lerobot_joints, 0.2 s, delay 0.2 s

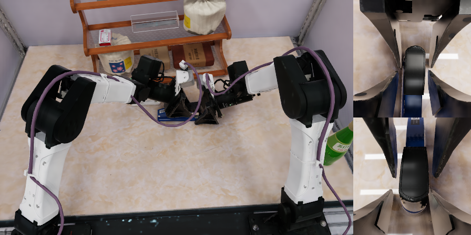R joints 10 121 66 -14 -65 -65, 367 -103 20, 0 92 -39, 100 -2 -4, 54. L joints -33 128 82 5 50 31, 375 -77 50, -2 -91 -42, -100 0 6, 45. Camera -128 -8 745, 56 -3 -83, -6 -100 0
{"right_j1.pos": 9.7, "right_j2.pos": 120.9, "right_j3.pos": 66.0, "right_j4.pos": -14.0, "right_j5.pos": -65.0, "right_j6.pos": -65.1, "right_grip.pos": 60, "left_j1.pos": -33.1, "left_j2.pos": 127.9, "left_j3.pos": 81.9, "left_j4.pos": 4.7, "left_j5.pos": 50.1, "left_j6.pos": 31.0, "left_grip.pos": 51}

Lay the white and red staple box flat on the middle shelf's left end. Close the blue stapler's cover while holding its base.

{"right_j1.pos": 2.8, "right_j2.pos": 108.8, "right_j3.pos": 55.1, "right_j4.pos": -10.8, "right_j5.pos": -64.4, "right_j6.pos": -61.3, "right_grip.pos": 60, "left_j1.pos": -21.4, "left_j2.pos": 110.1, "left_j3.pos": 77.5, "left_j4.pos": -17.2, "left_j5.pos": 58.3, "left_j6.pos": 44.4, "left_grip.pos": 51}
